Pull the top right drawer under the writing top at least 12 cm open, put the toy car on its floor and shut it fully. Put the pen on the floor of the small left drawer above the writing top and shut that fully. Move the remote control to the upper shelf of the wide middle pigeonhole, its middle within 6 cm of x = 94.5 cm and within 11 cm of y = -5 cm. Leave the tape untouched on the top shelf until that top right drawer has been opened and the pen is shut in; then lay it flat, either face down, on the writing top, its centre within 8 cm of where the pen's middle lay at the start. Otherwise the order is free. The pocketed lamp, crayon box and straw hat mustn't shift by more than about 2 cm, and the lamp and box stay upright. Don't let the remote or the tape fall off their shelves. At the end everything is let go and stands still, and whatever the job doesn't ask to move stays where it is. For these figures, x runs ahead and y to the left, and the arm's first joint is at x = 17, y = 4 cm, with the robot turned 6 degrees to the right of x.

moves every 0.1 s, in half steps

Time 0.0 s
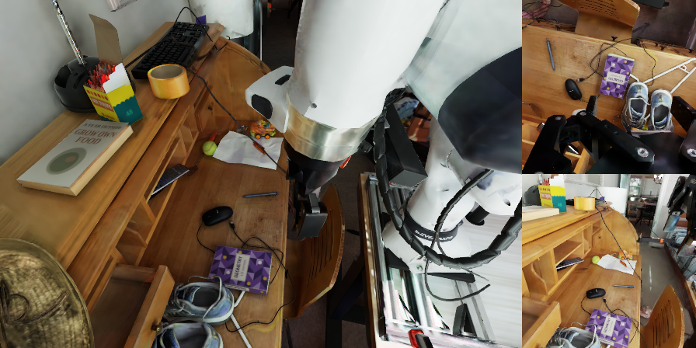C546 R513580315493598518505518402089e632498332

R492526513509498501500
R484552524518496505500
R475576535527494506500
R477568532525496507500
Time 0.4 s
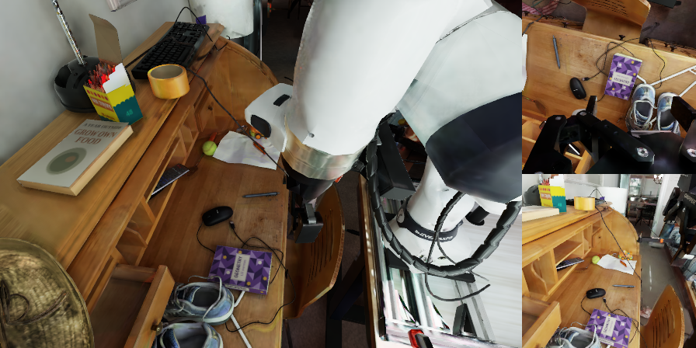C546 R512587317492597525507525403089e631498332

R474570537523498507500
R470568545521498508500
R466574553522496510500
R472562544519498509500
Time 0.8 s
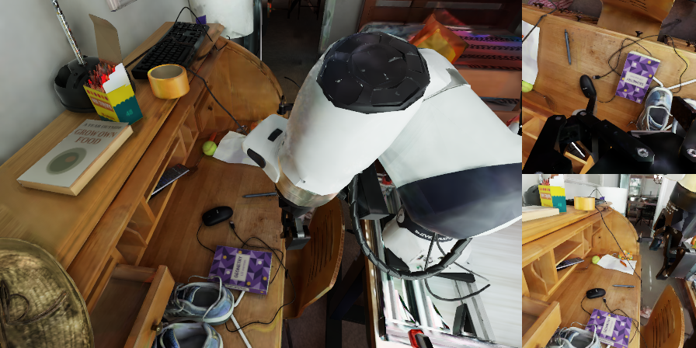C546 R509598323489593534509535407089e626497329

R475562546515498508500
R474564550513498508500
R472570557514498510500
R478558549511498509500
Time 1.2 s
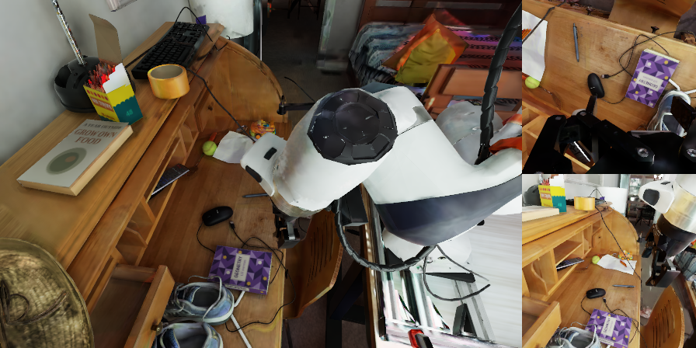C546 R506607330485591540510541409089e621496327

R480560550507498508460
R478560555505498509460
R476566564503498510460
R481556552502498508460
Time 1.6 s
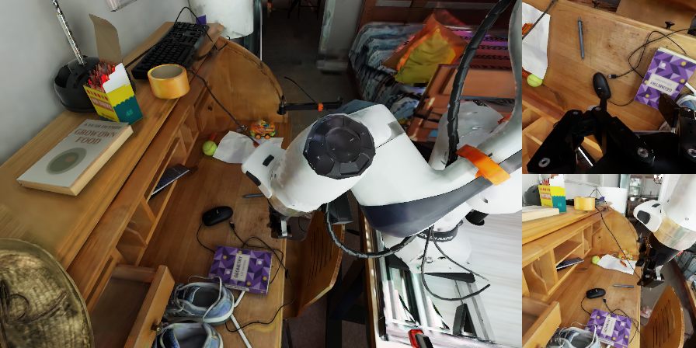C546 R504616338482589542510544411060e615495327

R483556553498498507467
R484556555494498508477
R483562566492498509487
R486552557492498507500
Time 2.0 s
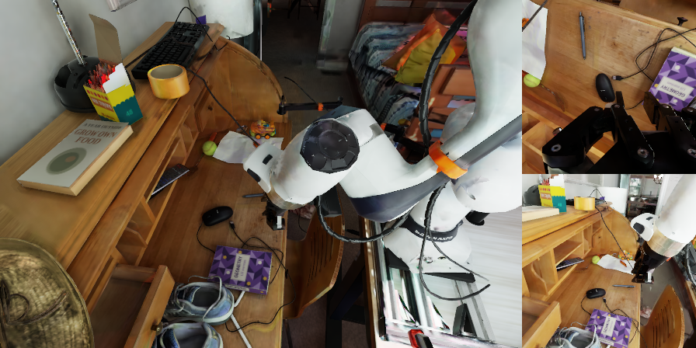C546 R502624347479589540511542410032e607494327

R489552560487500506500
R488552562483498505500
R487556571481498506500
R489548560483500505500
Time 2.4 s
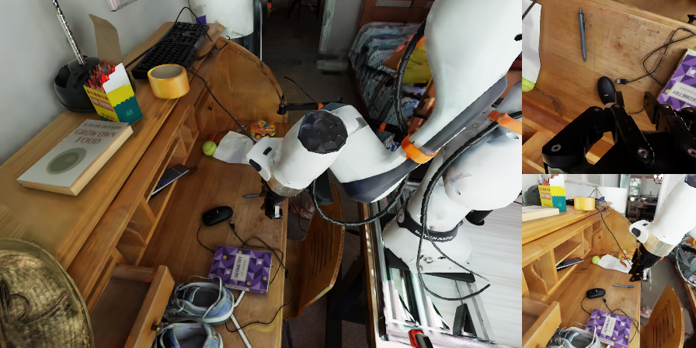C546 R501631357476591533511537408032e599493331

R489550560481500506500
R488552561479500507500
R484556570477498507500
R483546558480500504500
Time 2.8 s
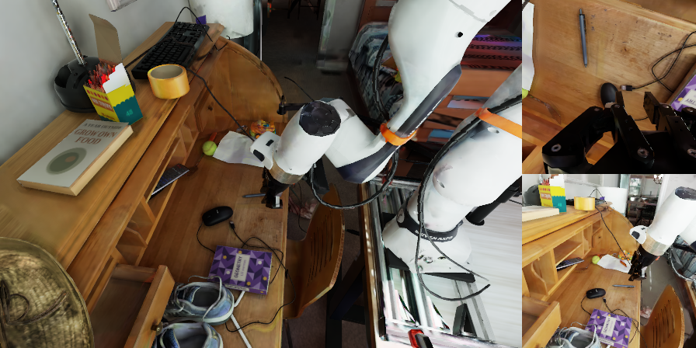C546 R502638366474593526512530405032e589493340

R481552558478500505500
R476554558478500505500
R475560567477498507500
R478552557481500506500
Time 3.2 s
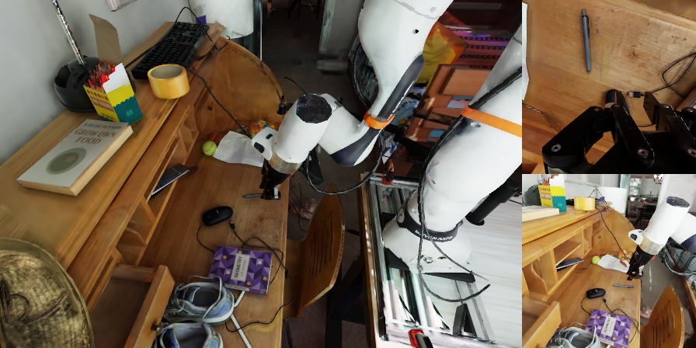C546 R501645376472594518512522403032e581496354

R478558557481500506500
R476560558481500506500
R474564565481498506500
R478554555483500505500
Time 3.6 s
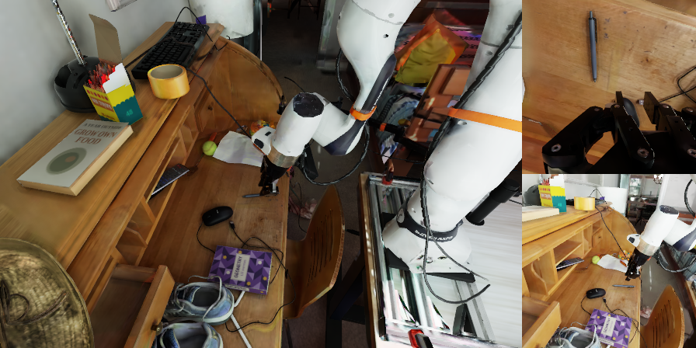C546 R500653385471595511512515402032e574502368

R478560557485500505500
R478564557485498505500
R475566562485498507500
R479558553487498506500
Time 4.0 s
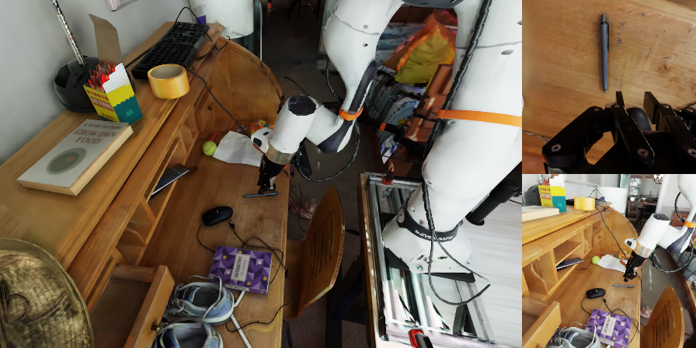C546 R499662393471595506511510401032e570510380

R481554548491496505500
R482548541493496504500
R482542537495496506500
R483534533495494506500
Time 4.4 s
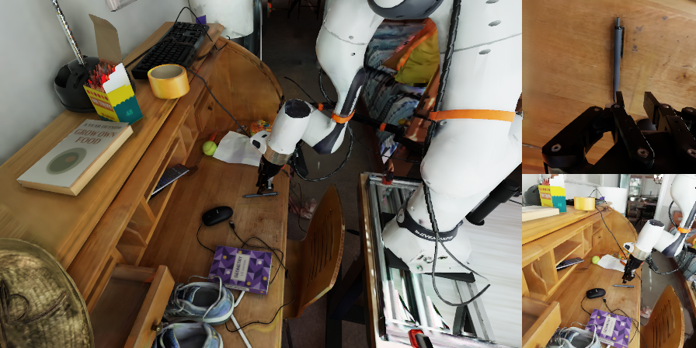C546 R498669398471596503512507401032e567517388

R484528530495496506500e494538540
R484522524495498506500
R487518519497498505500
R489514518497496505500
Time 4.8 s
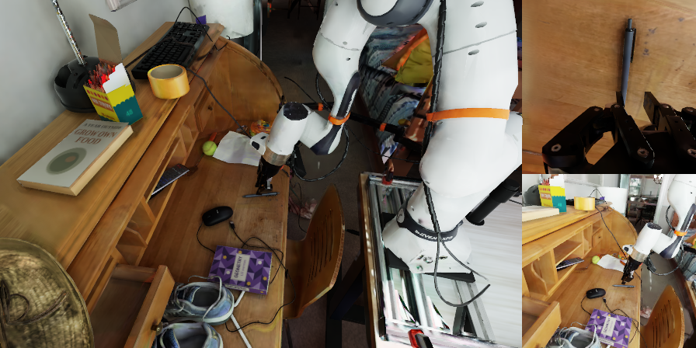C546 R497673401470595502512506401032e566521392

R490512520e498522520
R489512518
R490508516
R492504513
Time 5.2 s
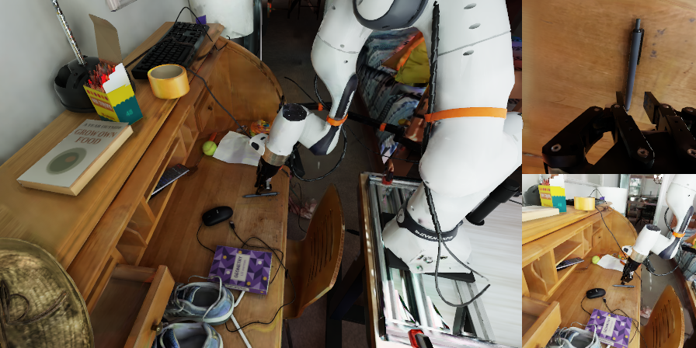C546 R496675402470595502513506401032e566523394

R495500510
R494498508
R496496508
R496496508
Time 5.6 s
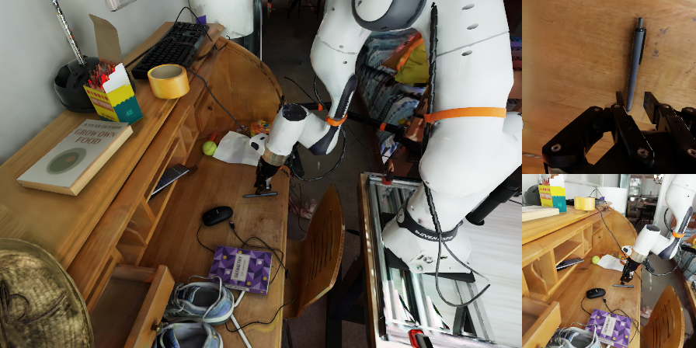C546 R496675403469595502513506401032e565524394

R498498507
R499500504
hold
hold
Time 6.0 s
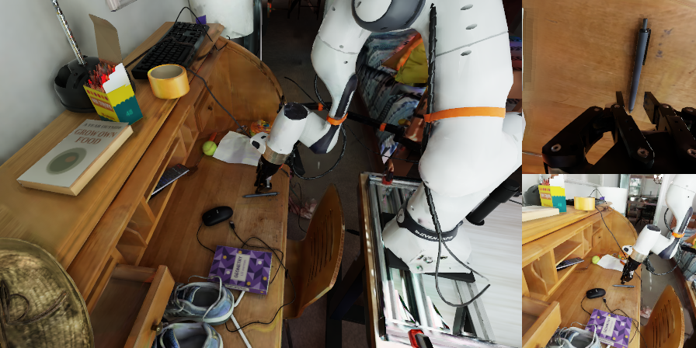C546 R496675404468595501513505401032e566524395

R497498497
R497498497
R497498497
R497498499
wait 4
R496502499500502500494
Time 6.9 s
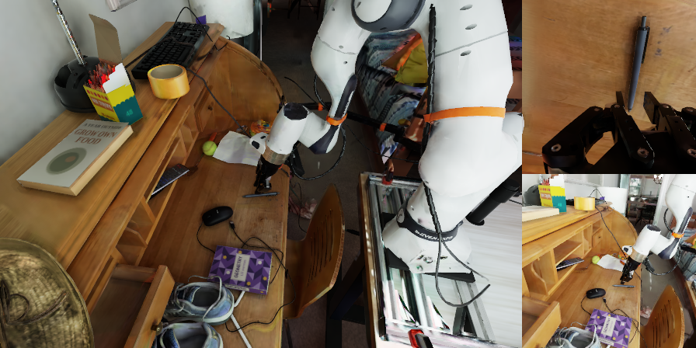C546 R495675403468595501513505401031e566524395

R491506499500502500494
R489508499502502499495
R487514500
R488518502
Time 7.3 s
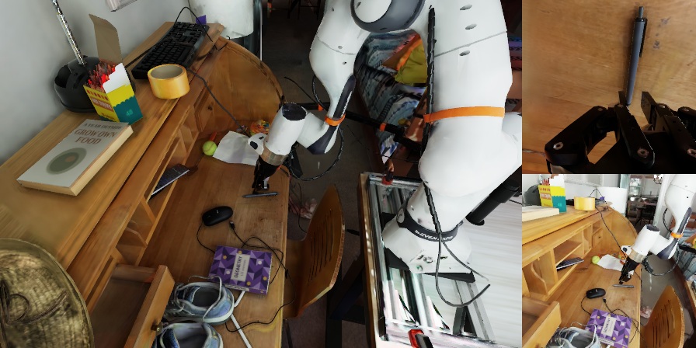C546 R493675402467594500513505401025e565525395

R489520504
R489520504
R489520504
R491520505
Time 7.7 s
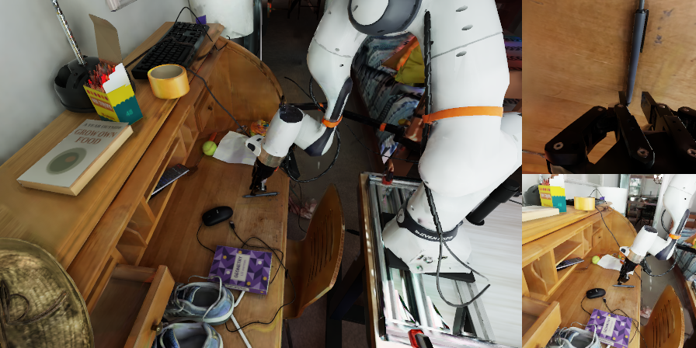C546 R491676402467594500513504401025e565527396

R489520504
R489520504
R489520504
R490520503
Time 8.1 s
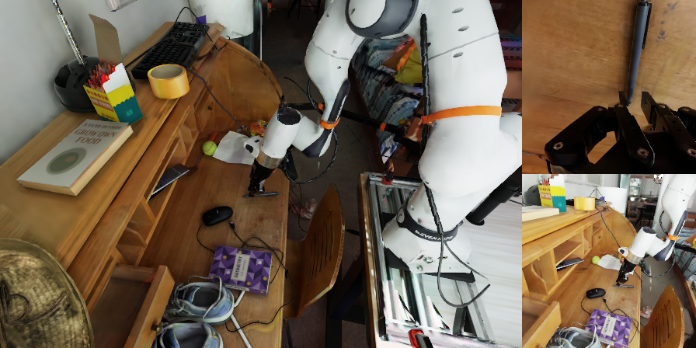C546 R490678402467594500513504401025e564528397

R492520502
R495520504
R497520503
R497520503
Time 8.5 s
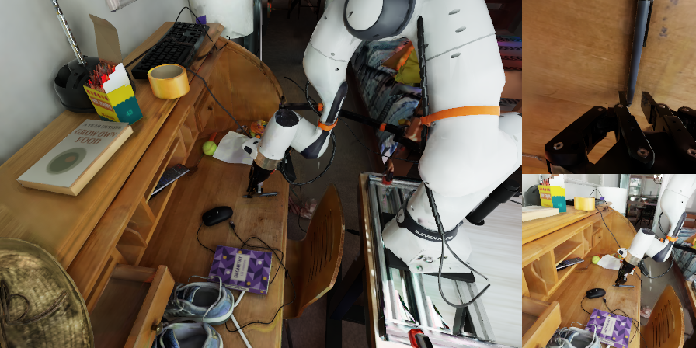C546 R489679401467594500512504401025e563530398

R497520503
R497520505
R497522505
R497522505
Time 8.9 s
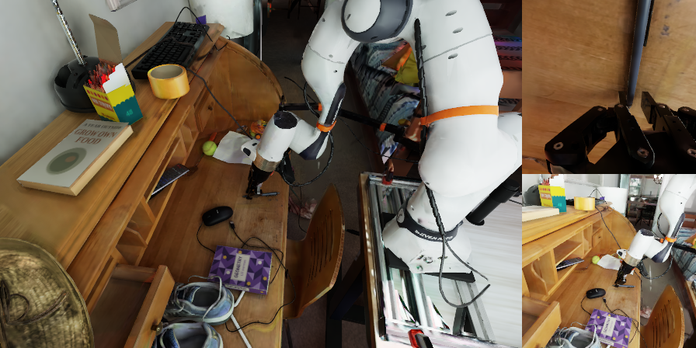C546 R488681401467594500512504401025e563531398

R497522505
R497520505
R497520505
R497520505
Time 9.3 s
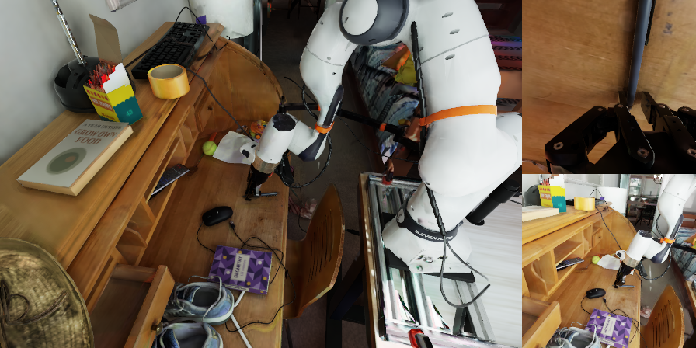C546 R487682401467594500512504401025e562533399

R500520506
R499524504
R499526504
R499530504
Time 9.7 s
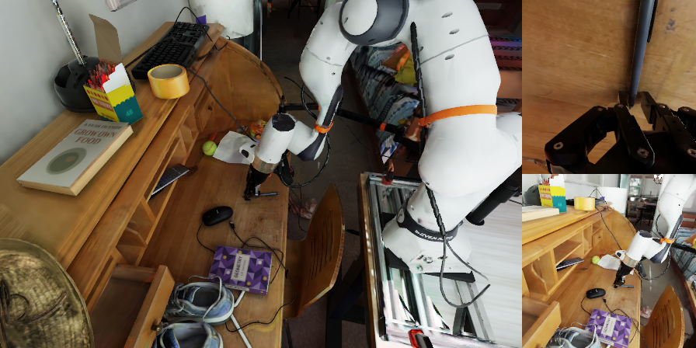C546 R486682401467594500512505401025e562533399

R500500500500500500500
R500500500
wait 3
R502498499
R502498499500500500475
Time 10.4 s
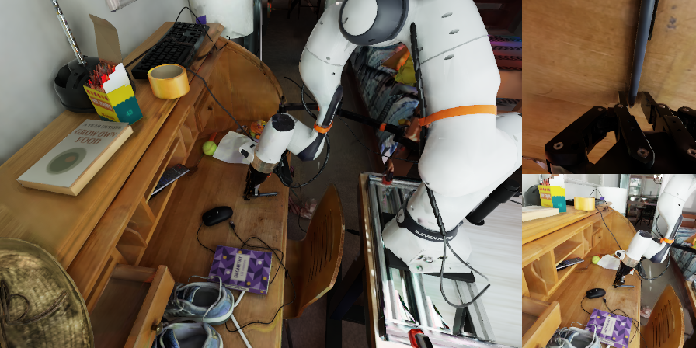C546 R486682401466594500512505401024e562533399

R502498499500500500475
R502500499500500500477
R504500501500500500487
R504502499499500498491
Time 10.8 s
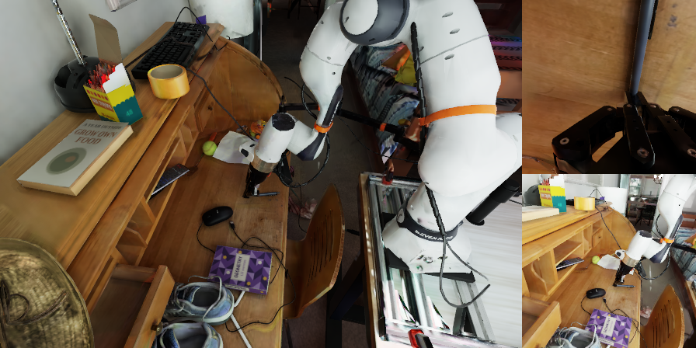C546 R486682401466594500512505401009e563533400

R504502499499500498491
R503502497501498497491
R504502499
R504502499
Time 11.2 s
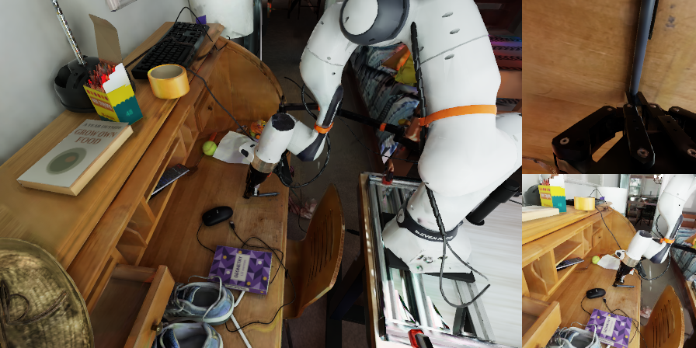C546 R486682401466594500512504401009e562533400

hold
hold
hold
hold
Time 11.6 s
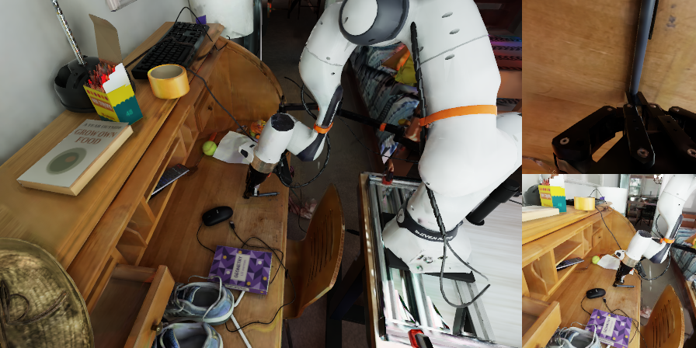C546 R486682401467594500513505401009e562533399

hold
hold
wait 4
R498478482500504500491
R494454462502506499491
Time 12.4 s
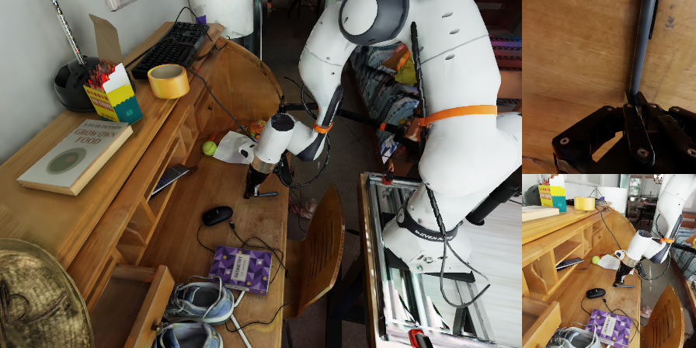C546 R486682400467594500513505401009e562531398

R485424431506508500491
R471396413512508505491
R461380403518506509491
R461374401523502514491
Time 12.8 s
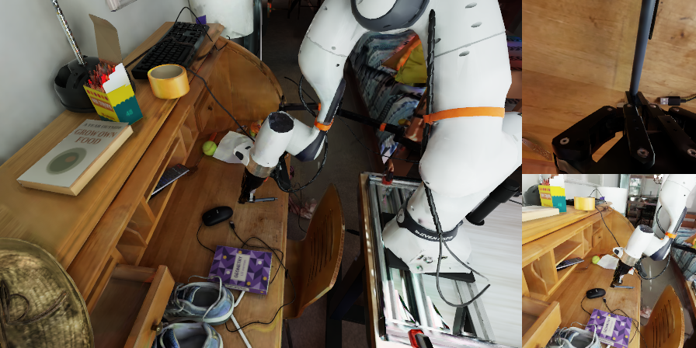C546 R482670386465594501512506401009e563523391

R459378404529498518491
R457382409530496522491
R450388409532492528491
R445390410534488533491
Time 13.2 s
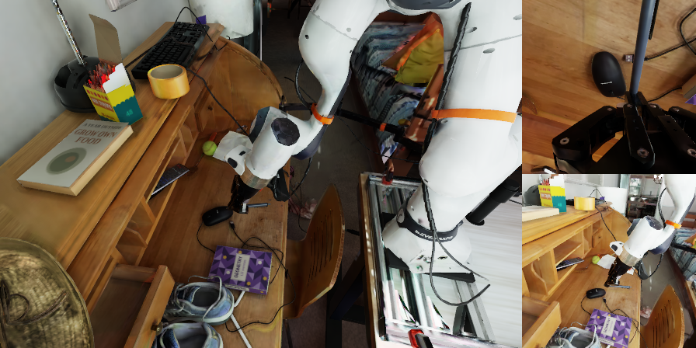C546 R475656368456589510517519403009e565512379

R440392410535486537491
R437392407533484540491
R436394403532482542491
R434392397533480544491
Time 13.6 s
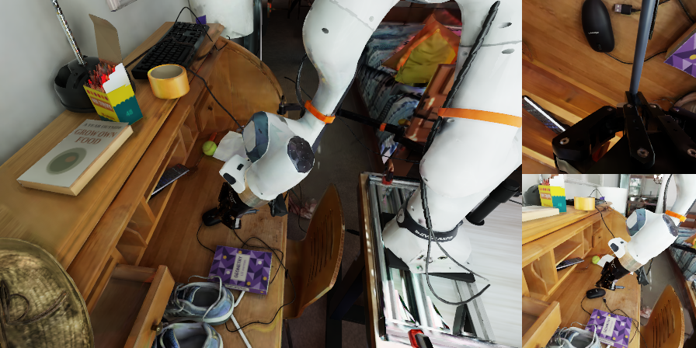C546 R467644352441579517522536409009e567505368

R439402406530480541491
R446408414527482538491
R450416421522484535491
R460432447515490527491
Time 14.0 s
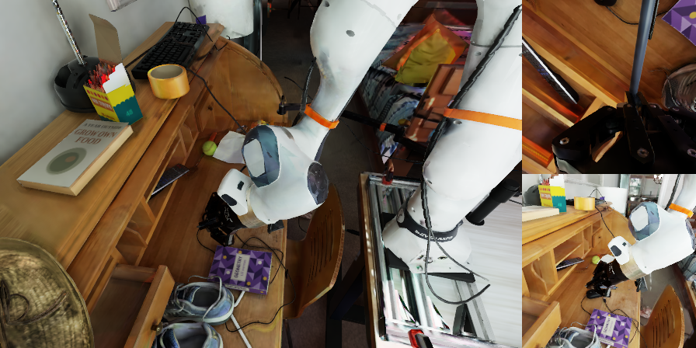C546 R462634338429568520526550417009e568502358

R461434443513488527491
R459432437515486529491
R455428422516484531491
R463438434511486528491
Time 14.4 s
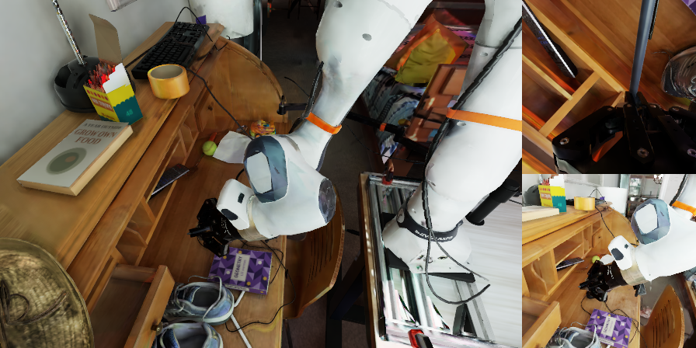C546 R458629330423560519526559423009e569500354

R463436428511486528491
R462434426513484529491
R460428414514482531491
R467438427510484526491
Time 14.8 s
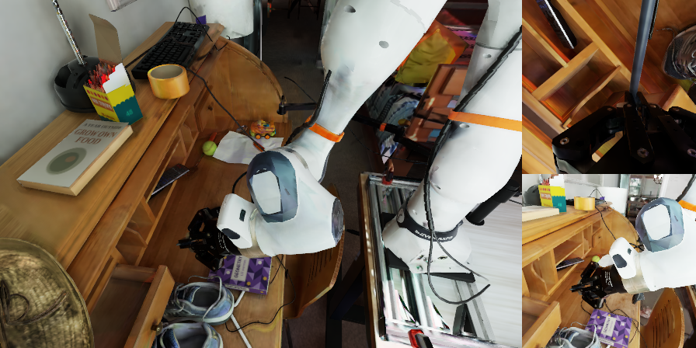C546 R455624320416552518526566429009e569500350

R466438425512482526491
R463436422515482527491
R459432410518480530491
R463442422512482526491
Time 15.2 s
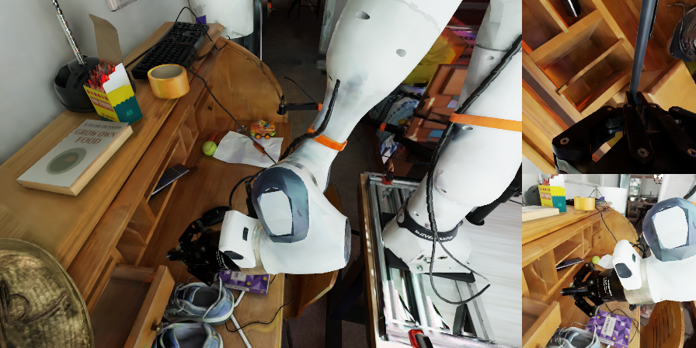C546 R453618311411543515525574437009e568500347

R459444414512482526491
R452448412512480526491
R444446400513478527491
R449458417507482523491
